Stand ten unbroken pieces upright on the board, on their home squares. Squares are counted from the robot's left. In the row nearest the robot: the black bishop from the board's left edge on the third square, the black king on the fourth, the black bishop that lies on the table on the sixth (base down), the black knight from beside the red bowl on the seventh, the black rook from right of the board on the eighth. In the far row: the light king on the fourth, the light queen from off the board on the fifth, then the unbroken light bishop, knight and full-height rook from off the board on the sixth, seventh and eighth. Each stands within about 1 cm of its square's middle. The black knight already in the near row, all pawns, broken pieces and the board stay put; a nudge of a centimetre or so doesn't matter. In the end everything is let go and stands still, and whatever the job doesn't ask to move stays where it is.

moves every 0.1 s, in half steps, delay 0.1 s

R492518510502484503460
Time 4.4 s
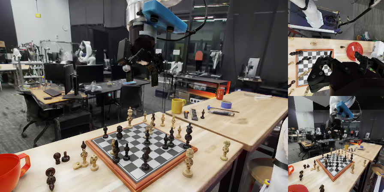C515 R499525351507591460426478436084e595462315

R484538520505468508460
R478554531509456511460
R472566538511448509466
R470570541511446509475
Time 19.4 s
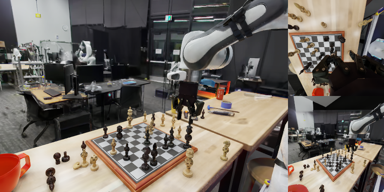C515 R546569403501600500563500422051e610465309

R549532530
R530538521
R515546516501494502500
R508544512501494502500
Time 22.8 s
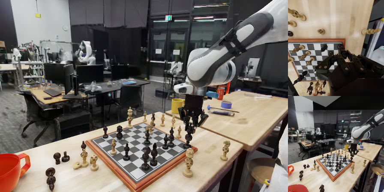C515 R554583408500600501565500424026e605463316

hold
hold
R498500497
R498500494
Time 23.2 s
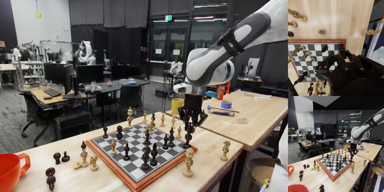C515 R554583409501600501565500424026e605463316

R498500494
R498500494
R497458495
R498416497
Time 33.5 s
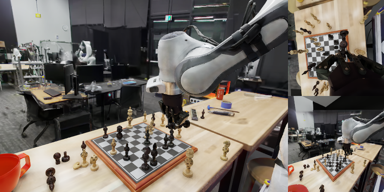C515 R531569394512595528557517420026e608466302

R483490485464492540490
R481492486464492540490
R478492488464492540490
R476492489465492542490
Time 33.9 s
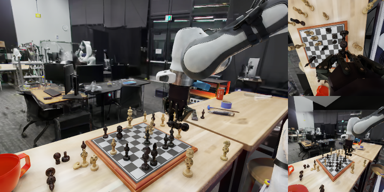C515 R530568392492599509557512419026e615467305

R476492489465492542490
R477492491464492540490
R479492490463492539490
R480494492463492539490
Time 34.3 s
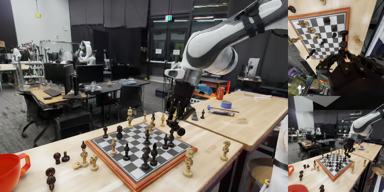C515 R528568391474596493558510419026e620468310

R480494492462492537490
R481498493464492536490
R481500496463492534490
R483502499463492534490
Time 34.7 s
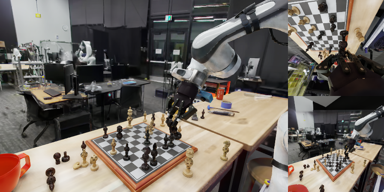C515 R527567388456586475559507420026e624469316

R482504502463492534490
R483506504463492534490
R483508504462492532490
R486510504463490531490
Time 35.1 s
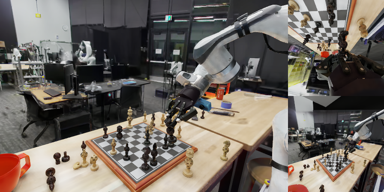C515 R525566387441568457561504421026e624469325

R487514506465490530490
R481530503472492523490
R474544500479494516490
R478542500489494505490
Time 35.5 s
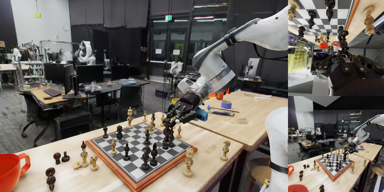C515 R522566386430545444564503423026e616467336

R486548500493496497490
R492548503498496494490
R495546503498498494490e427492524
R499544503498498494490e434494520
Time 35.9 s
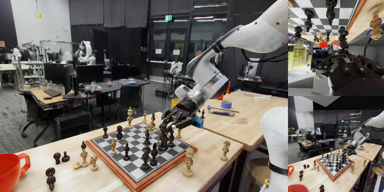C515 R519572385431543442565502424026e607466342

R499536503498498494490
R501532502498500494490
R501528502498500494490
R503528501498500494490
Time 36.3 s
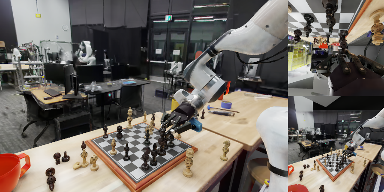C515 R519576385431543442565502424026e602466344

R504530502500498493490
R504526502500498493490
R503518501501498494490
R501510502
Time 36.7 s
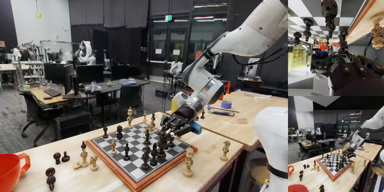C515 R519578385431543442565501424026e599466346

R504508502
R504508502
R504506499
R503506498
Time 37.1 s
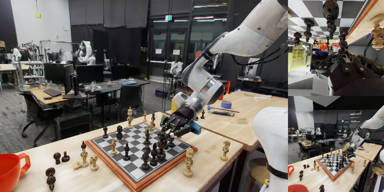C515 R519579385431543442565502424026e598466346

R502504499e492498498
R502504499
hold
hold
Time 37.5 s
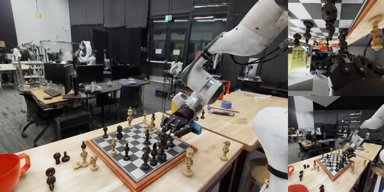C515 R519580385432544441566500425026e596465345

hold
hold
R497506499
R498512501
R498514501
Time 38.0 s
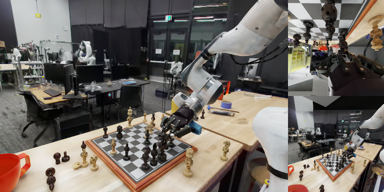C515 R519580385432545441566500425026e596465345

R499512503
R499510503
R502508503
R502510503
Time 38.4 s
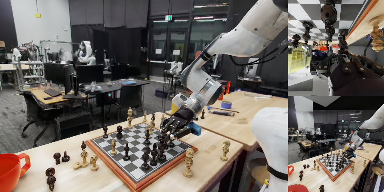C515 R519581385432544441566500425026e596466346

R502512503
R501510502500502500514
R503510501500500500512
R503510501500500500512e537508516
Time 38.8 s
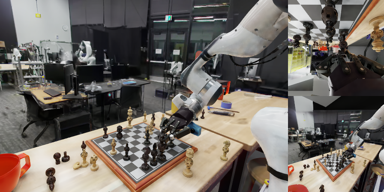C515 R519581385432544441565500424032e597466347

R503510501500500500506
R502506499
R501504497
R501502497
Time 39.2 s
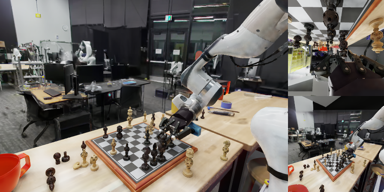C515 R519582385432544442565501424038e600467348

R501502497
hold
hold
hold
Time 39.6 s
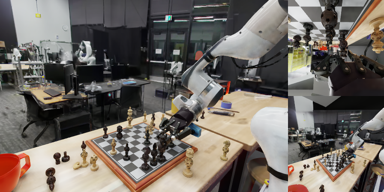C515 R519582385431543441565500424038e602467349

R502462499
R503422501
R502396503e555490430
R506386506499502496500e578498432
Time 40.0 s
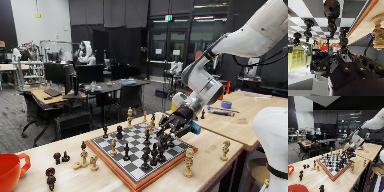C515 R518576385432545442565501424038e604466345

R498390523504500492513
R488396539511502491513
R477422556516500485511
R467450567521500477500
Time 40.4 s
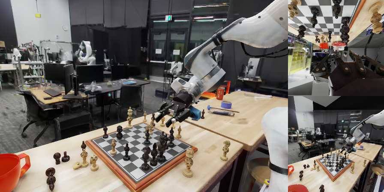C515 R517564389434550444565500424050e610466339

R461478576522500471500
R458498582524500467500
R455514587525498465500
R452522591525498462500
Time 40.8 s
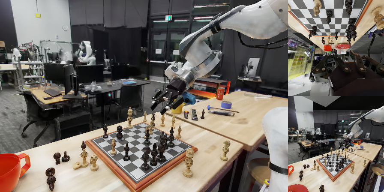C515 R511557401440563452564502423051e605465339

R451526592527498461500
R452526594527498458500
R453526596527498458500
R454524597527498458500
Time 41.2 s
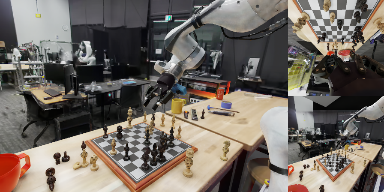C515 R504558413451578461564502423051e590464340

R454526597527498461500
R454526597526498459500
R454526597526498459500
R456526596526498459500
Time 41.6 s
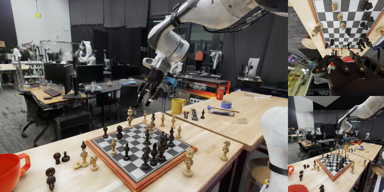C515 R498559424462588471564503423051e575466340

R457526595525498457500
R460526596523498459500
R461530597521498460500e376572536
R463536596521500460500e384578543
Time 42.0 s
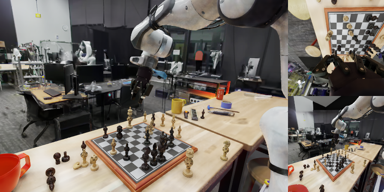C515 R490559439478597487565505424051e557472342

R467550591518500462500
R469562587516502463500
R477582570511502469500
R485592553505500475500
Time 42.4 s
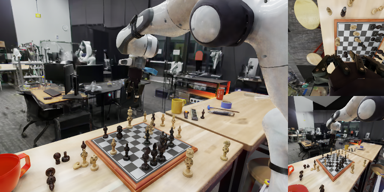C515 R484563450492600499565504424051e545480345

R494586538502500482500
R500578529500502488500
R500566522498502494500
R498558516
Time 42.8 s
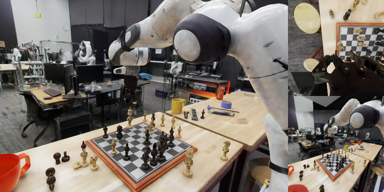C515 R484573453500600501566501425051e538486347

R499552513
R497548509
R498548508
R497548507
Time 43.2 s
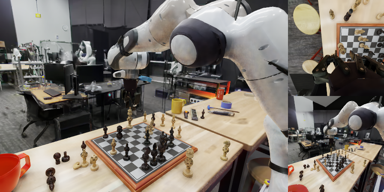C515 R484576454502600502566501425051e537488348

R499550506495502503500
R498552504495502503500
R499548503495502503500
R499542503493502504500
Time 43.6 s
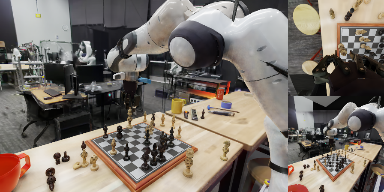C515 R483579454502600503566501425051e536489348

R499536503493502504500
R499532503493502504500
R499530503493502504500
R499530503493502504500
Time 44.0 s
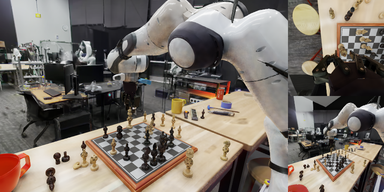C515 R483580454501600502565501424051e536489348

R499528503
R501520504
R499510503
R497500502
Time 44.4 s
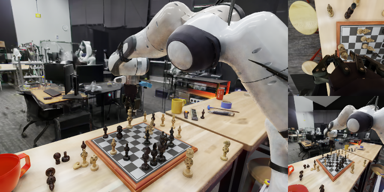C515 R484584454500600499565499424051e535490350

R494494502
R494492502
R497494499
hold
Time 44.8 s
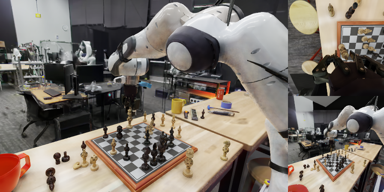C515 R483583455500600500565500424051e535491350

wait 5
R503498493
R504496488
R504496488499500498460
R505496489499500498460
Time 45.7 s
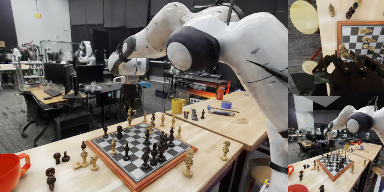C515 R483583455500600500565500424050e535491350

R505496489499500498460
R505496489499500498460
R505496489499500498469
R505498489499500498474
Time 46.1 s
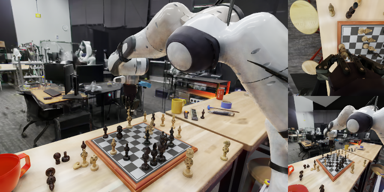C515 R483583455500600500565500424027e535491350

R505498489499500498474
R506498491499500498474
R506498491
R506498494
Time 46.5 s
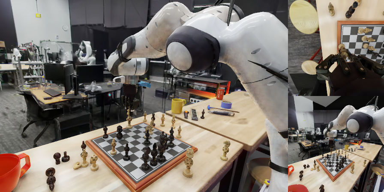C515 R483583454500600500565500424027e535491349

R505498497
R505498497
R504498499
hold
